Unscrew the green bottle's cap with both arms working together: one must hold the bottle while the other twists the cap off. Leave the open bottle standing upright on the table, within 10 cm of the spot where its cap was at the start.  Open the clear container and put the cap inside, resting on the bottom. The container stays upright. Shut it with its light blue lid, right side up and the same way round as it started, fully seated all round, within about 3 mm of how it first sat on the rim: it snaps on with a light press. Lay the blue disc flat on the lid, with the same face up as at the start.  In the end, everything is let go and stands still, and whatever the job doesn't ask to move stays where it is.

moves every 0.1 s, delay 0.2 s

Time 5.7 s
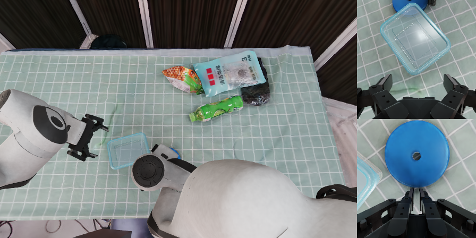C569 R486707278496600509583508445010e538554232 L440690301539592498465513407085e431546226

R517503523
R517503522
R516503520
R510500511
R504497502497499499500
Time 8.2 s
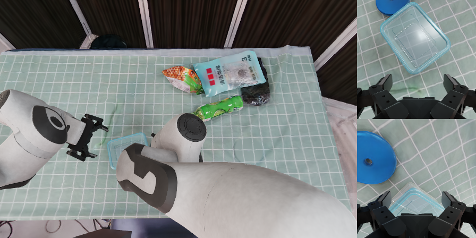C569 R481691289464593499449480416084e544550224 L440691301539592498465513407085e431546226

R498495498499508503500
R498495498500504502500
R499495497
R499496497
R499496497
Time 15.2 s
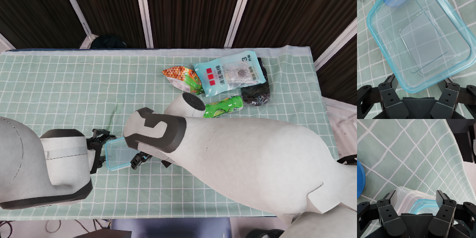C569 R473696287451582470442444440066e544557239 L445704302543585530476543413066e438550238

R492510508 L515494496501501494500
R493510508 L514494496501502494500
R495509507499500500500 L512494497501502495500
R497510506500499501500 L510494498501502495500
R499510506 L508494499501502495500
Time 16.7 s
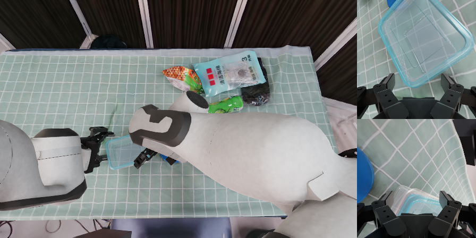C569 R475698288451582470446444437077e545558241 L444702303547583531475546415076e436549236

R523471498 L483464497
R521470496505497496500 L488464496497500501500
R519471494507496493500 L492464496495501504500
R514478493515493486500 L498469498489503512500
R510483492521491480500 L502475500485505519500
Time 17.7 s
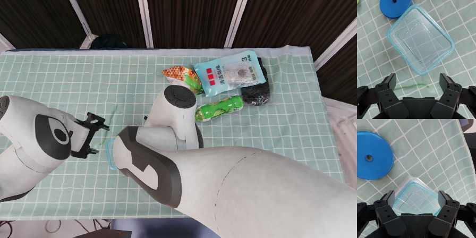C569 R479683291472595489449476418072e545549223 L442683302530595507457520412072e430544214

R509498498512497491500 L493497507491502511500
R509500499508499495500 L491501506494500508500
R508501499505500497500 L490504505495499506500
R506501498504501499500 L490506505496499505500
R506501497503501499500 L490506506497499504500
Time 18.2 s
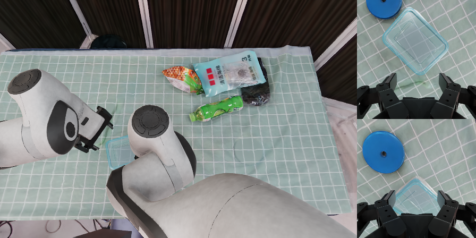C569 R479681291485599505453497412071e544547217 L444679303517598496451505413070e432544214

R506501497503501499500 L491506506497499504500
R506501496 L493506506497499503500
R504500497 L496505505498499502500
R502499498 L498503504
L500501502
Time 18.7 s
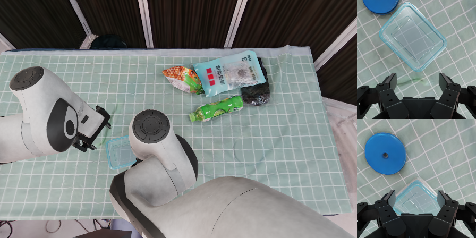C569 R480681290486599507452500412071e544547216 L442680304514599493451501413070e432544216

hold
L500498499
R500501502 L500497498
R500502501 L500498498
R499502501 L500498498
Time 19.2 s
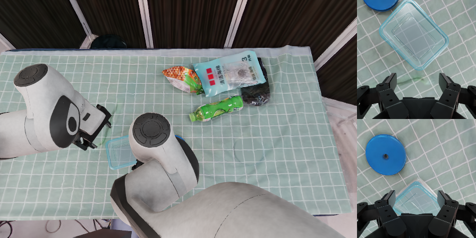C569 R480680290486599508452501412071e545547214 L442681305513599492452500413070e433545219

R499501501 L500498498
R498501500 L500498498
R499501501 L500498498
R499501501 L500498498
R500509500499500500491 L494506499501499500491
R501517499499499500491 L488515500501499500491
R501528499499499500473 L489526500501499500473
R500537499499499501482 L491535501501499500482
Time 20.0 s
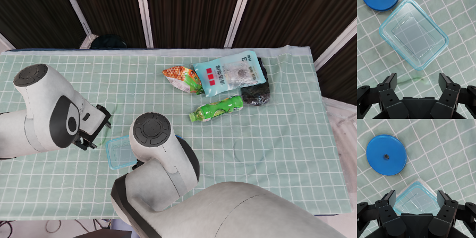C569 R481681290487599508452501412066e544547215 L441681305513599492452500412066e433545219

R499538499499500501480 L495538502500500500480
R497536500499500501494 L498538503500501499495
R496528500 L500533505
R496521501 L502528506
R496515502 L503521506
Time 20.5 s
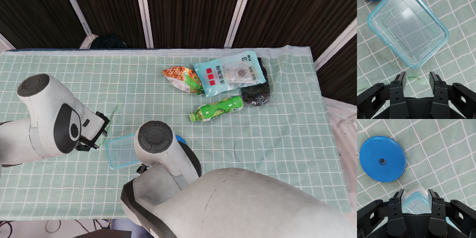C569 R482691289487599508453501412040e543549222 L438689303512599493453499412040e433546224

R496510503 L503517507
R496507503 L504513507
R496505503 L504511507
R496505503 L505510507
R496505503 L505510507
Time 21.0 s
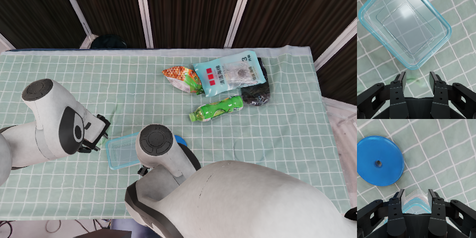C569 R482694289487599508454501411040e542551226 L438693303512599492453499412040e434547229

R496504503 L505510507
R495504503 L505509505
R494502504 L506507503
R493500504 L506504501
R493499504 L507500500
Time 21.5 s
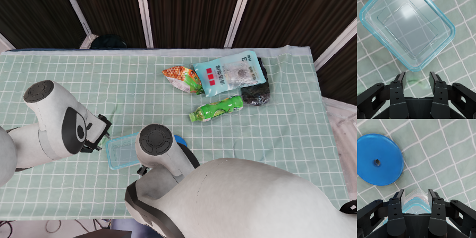C569 R481696289486599508453500412040e541552228 L439695304513599493452500412040e434547230

R493499504 L507498498
R493499504 L507496497
R494499504 L506496496
R495498503 L506496496
R495498502 L506496496
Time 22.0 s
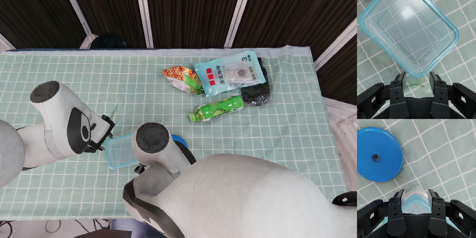C569 R479696291486599508453501412040e541552229 L441696304513599493452500413040e435548232

R495497501 L506496495
R495497501 L505496495
R495495501 L505494495
R495493501 L505493495
R495488501 L505487495
R495484501 L505482495
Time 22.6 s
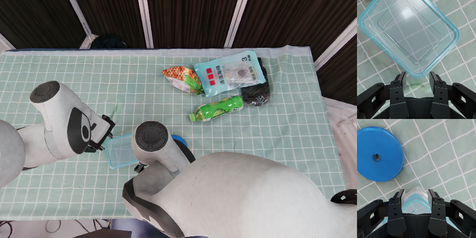C569 R479696291487599507453500412040e540553230 L441696304513599493451500413040e435548232

R495478500 L505477495
R495473500 L505472495
R495471499 L505471493
R494471498 L504471492
R493475497 L503475490
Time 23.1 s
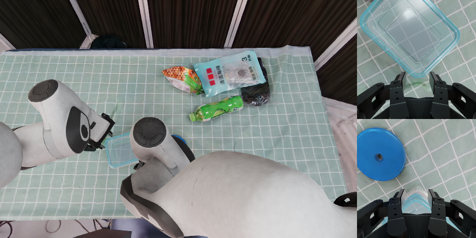C569 R479694292488599507452500412040e541552229 L441694305514599495452502412040e435547230

R492478496501498503500 L502479489
R492483496501498503500 L502484489497499501500
R492486496501498503500 L502487488497499501500
R493487496501498502500 L502489488497500501500
R493487496501498502500 L502489489497500501500
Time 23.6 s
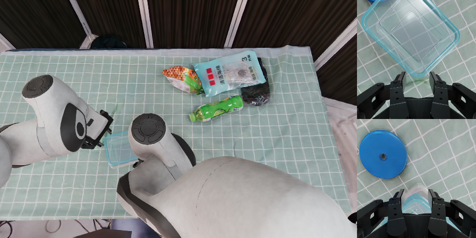C569 R479690292489599507451500413040e542551225 L442690306514599495452503412040e434546226

R493487496501498502500 L502489489
R492487496501498502500 L502489489
R492487496501498503500 L502489489
R492487497501498503500 L502489489
R492487497501498503500 L502489489
R492487497501498502500 L502489489
R492487497501498502500 L502489489
R492487497501498502500 L502489489
R492487497501498502500 L502489490
R494487512501494503500 L502489500498496501500
R495487528501491503500 L502489512498492500500
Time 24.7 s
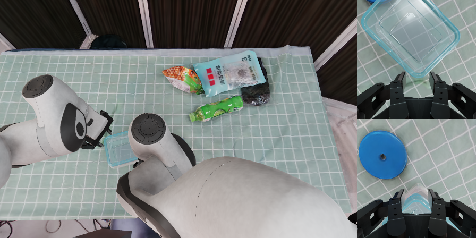C569 R479690292489599506451500413040e542551225 L442690305514599495452502412040e434546226

R496489531501491503500 L502491515498492500500
R495492539501490502500 L502493522498491500500
R494498543500489502500 L501497526497490500500
R493502540499489502500 L501502524497490500500
R493505545499489502500 L501505527497490500500
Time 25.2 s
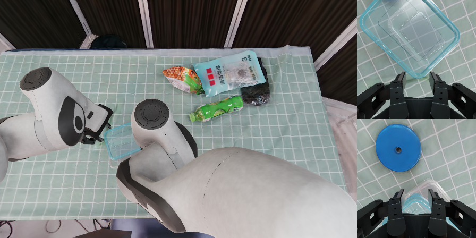C569 R481686300488599507459502409040e543551227 L442686310514599497460503409040e434546226

R494507548499488502500 L502507530497489500500
R494506543499489502500 L503506527496490500500
R494506546499488501500 L503506530497489499500
R494506548499488501500 L504506531497489499500
R494505542500489501500 L504506528497490499500
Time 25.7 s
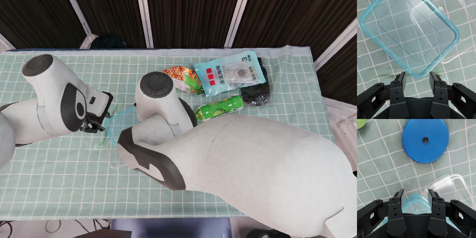C569 R481686315486599505471500404040e543555236 L441686320514599499471503404040e435548232

R494510542500489501500 L504511527497490498500
R494515541500489501500 L505516527497490498500
R494526535500491501500 L504527523497491498500
R493535529500492502500 L504536520497493499500
R492540520500494502500 L503542514498495499500
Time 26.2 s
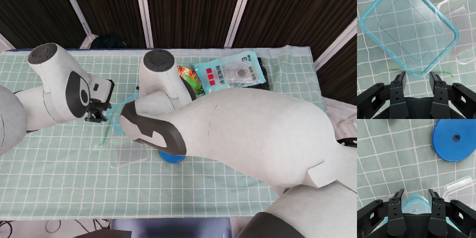C569 R482688330486599503482500402040e543562246 L441688329514599500483502402040e436551240

R492540513500496502500 L503543511499497499500
R493534510501497502500 L504538509
R493526507501498501500 L503531508
R492519507502498501500 L503524508
R491514506502498501500 L502519508
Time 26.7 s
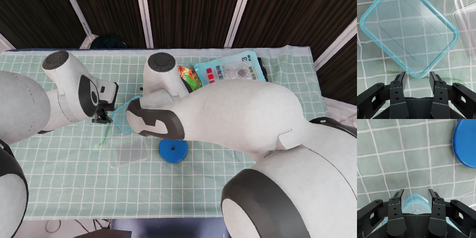C569 R482702334486599500486498401040e542570255 L442700332514599498489499401040e438556251

R491509506502498501500 L502514508
R491508505502498501500 L502512507
R492508505503498501500 L502512507
R492507505503498501500 L502510507
R492508504502498501500 L503511507
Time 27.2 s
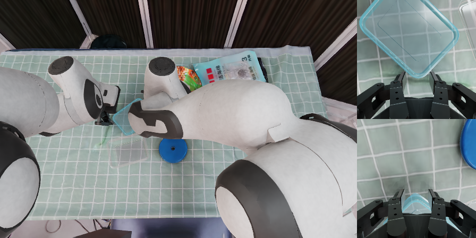C569 R482707335486599500487498401040e541574258 L442706332514599498489499401040e438559255

R492508504502498501500 L503511507
R492507504502498502500 L503511507
R492506504502498502500 L502510507
R492505504502498502500 L502508507
R492505504502498502500 L502506507
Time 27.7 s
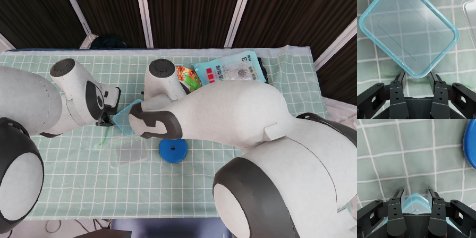C569 R482709335486599500487498401040e541575259 L442708332514599498489499401040e438560257

R492505504502498502500 L502506507
R492505504502498502500 L502506507
R492505504502499502500 L502506507
R492505504 L502506507
R492505504 L502506507
R492505503 L502506507
R492505503 L502506506
R492505503 L503505506
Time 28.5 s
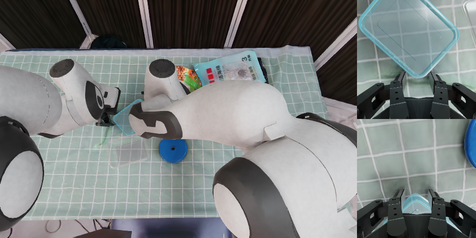C569 R482709335486599500487499401040e541575259 L442709332515599498488500401040e438561257

R492505503 L503505505
R492505503 L503505505
R492505502 L503505505
R492505502 L503505505
R492505502 L503505505
R492505502 L503505505
R492505502 L503505505
R492505502 L503505505
R494505503 L501505505
R495505503 L500505505
R498504503 L496504505
R501503503 L493503505
R505503503 L490503505
R508502503 L486502504
R509501502 L485501504
R510500501 L484500504
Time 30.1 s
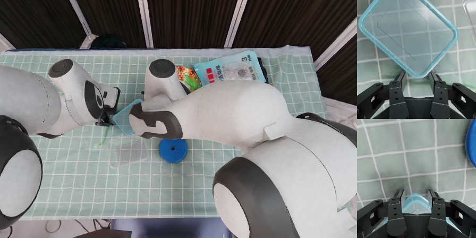C569 R482709336485599501488499401040e541575259 L442709333516599498488500401040e437561258

R511498499 L484497503
R512496498 L484495502
R512490498499499500510 L485486501500499501516
R512483497499499500510 L485477500499499501516
R513472497499499500528 L488465498500504501530
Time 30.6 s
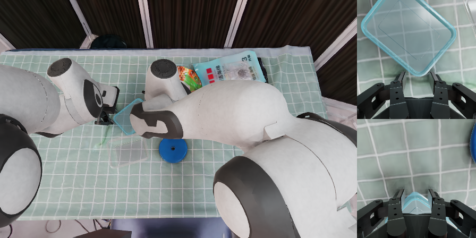C569 R482709337485599502488500401040e541575259 L441708334516599499487501401041e437561257

R515462495499498499519 L490453496500509502518
R523456493499496497527 L497442493501523503511
R531453491498494495515 L503435490502535503500
R541456489498492492516 L511432488504546504494
R549461487498491490507 L516434486504552504500
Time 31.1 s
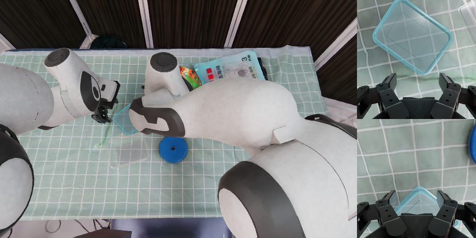C569 R483701339485599504490502401073e542572257 L443700336517599498474502403070e437558253

R556469486499489489507 L520438485505555505500
R562475486499489488500 L521442485505556505500
R566481486499488487500 L522446486505556506500
R568485486499488487500 L522449487505556506500
R568486486500488487500 L522450488505555506500
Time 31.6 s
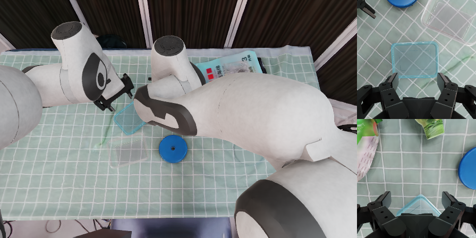C569 R494690340494600503501503400085e545565251 L457679335514599495419509442065e438551241

R567487485500489487500 L521450489505555506500
R567486485500489487500 L520450490506555507500
R567486484499489487500 L519450491506556507500
R566490484499489487500 L521456491507556507500
R565494484499489487500 L524462492507555507500
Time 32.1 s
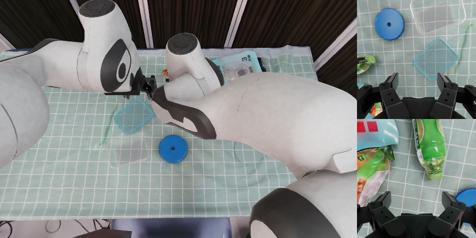C569 R513687341507600506516504401085e549561247 L475663333509599495401510513065e440549234

R561501484499489488500 L517473493506545507500
R558507484499490489500 L510481494505536508500
R547507485499492491500 L494487496503522507500
R538505486499494493500 L483491498502511507500
R527501487499496496500 L475493501502504507500
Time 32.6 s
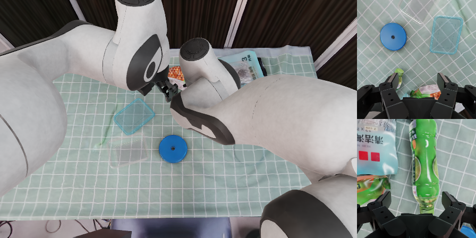C569 R531688341520598508529502404085e551560245 L492654331506600498428506569065e443548230

R519498489499497498500 L473494501502501507500
R516497489 L473493501501500506500
R515496489 L474493501501499506500
R516497489 L477493500501499505500
R516497489 L483493499501499504500
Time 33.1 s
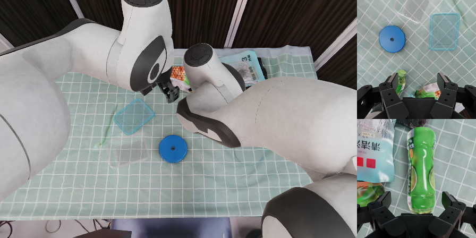C569 R535690341523597509533501406085e552560245 L491653332504600499433503574065e443548230

R515496490 L491494498
R511494492 L497497497
R506494495 L500500497
R501495497 L501503497
R498498499 L501504497
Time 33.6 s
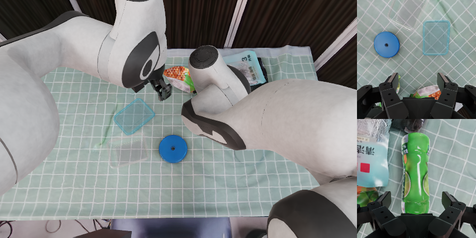C569 R539690338524597508534499406085e552559244 L486651332500600500433501574065e442547229

R497501501 L501503498
R497503501 L502502500
R497503502 L503500501
R497503502 L503500501
R497503502 L502500502
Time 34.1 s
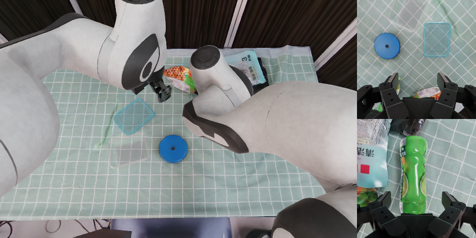C569 R540689338524597508534500406085e553557242 L486652331500600499432501573065e442547228

R498503502 L501500502
R499503502 L501500502
R499503502
R500503502
R500503502
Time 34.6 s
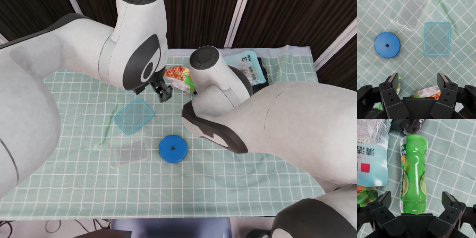C569 R539689337524597509534500406085e552558242 L487651331500600499432500573065e442547228

R500502503
R500501503
R500500503
R500499503
hold
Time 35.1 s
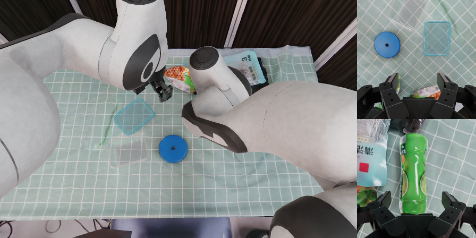C569 R539689337524597508534499406085e552558243 L487651331500600500432500573065e442547228

hold
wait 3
R500505499
R500510500
R500523501
R500535503
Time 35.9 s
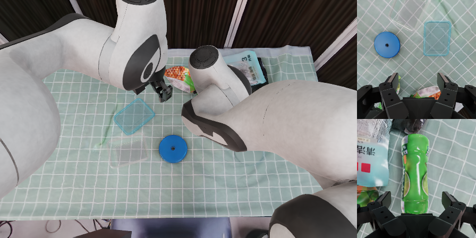C569 R539690338524597508534499406085e552559244 L487651331500600500432500573065e442547228

R499541505
R498543505
R498535506
R498525506
R499513505
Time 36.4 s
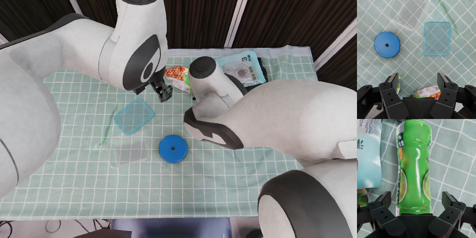C569 R539702338523597507534499406085e552563250 L487651331500600500432500573065e442547228

R499505505
R499500504
R499498503
R499498502
R500498502
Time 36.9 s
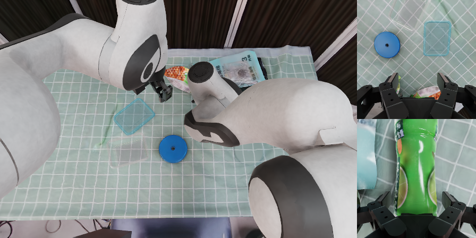C569 R539707339523597507534498406085e551567254 L487651331500600500432500573065e442547228

R500498501501501499460
R500499501501501499460
R500499500501501499460
R500499500500500500460
R500499499500500500460
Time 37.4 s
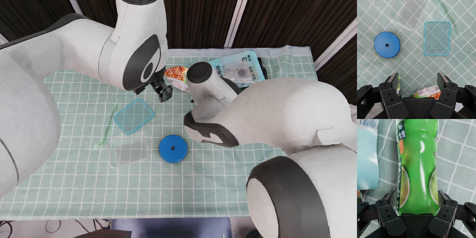C569 R538707339524597508533500406057e551567254 L487651331500600500432500573065e442547228

R500499499500500500460
R500499499500500500460
hold
hold
hold
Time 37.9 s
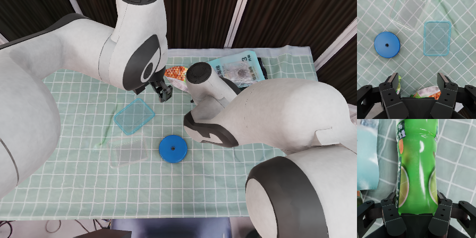C569 R539707339525597508533500406055e550567253 L487651331500600500432500573065e442547228

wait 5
R500493499
R500487499
R500471499
R500455499
R499441498499501505490
R498433496498501510490
R497435493496502521490
R498441490495503529490
R497450487494504538490
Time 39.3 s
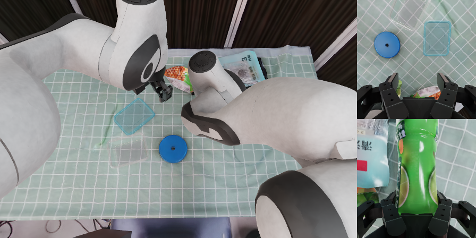C569 R537696341519598508531502405055e552562248 L487651331500600500432500573065e442547228

R496456487493505542490
R491460487494506545490
R486462488494506547490
R480462489495506548490
R475461491496506549490
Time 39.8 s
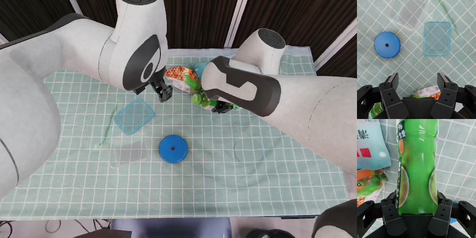C569 R535681337470595499519505402055e563556240 L487651331500600500432500573065e442547228

R472462495497506549490 L506499500
R471464498497507550490 L512498500
R472479500497507550490 L529494500
R474492502498507550490 L544491501
R480507506500506539490 L556489502
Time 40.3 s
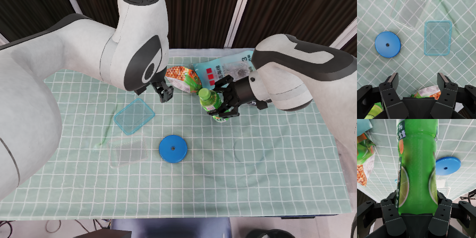C569 R529671330422563497505501400055e573557239 L488651331500600500432500574065e443547229

R485515510501504529490 L562489502
R488513515503503519490 L561490502
R489506518504502514490 L558490503
R491497519506502510490 L551491504
R493500517506502507490 L545492505
